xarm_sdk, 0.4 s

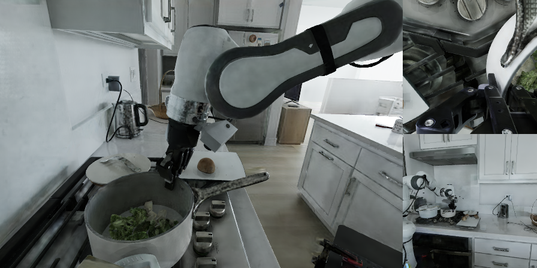R 535 324 126, 14 13 -98, -31 95 9, 7. Camera 225 584 408, 61 -71 -35, -75 -66 5
arm.set_servo_cartesian([534.6, 323.7, 126.4, 175.0, 9.7, -162.9])
arm.set_gripper_position(68)

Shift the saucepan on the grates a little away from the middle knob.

arm.set_servo_cartesian([532.9, 321.5, 142.7, 175.0, 10.0, -163.1])
arm.set_gripper_position(0)
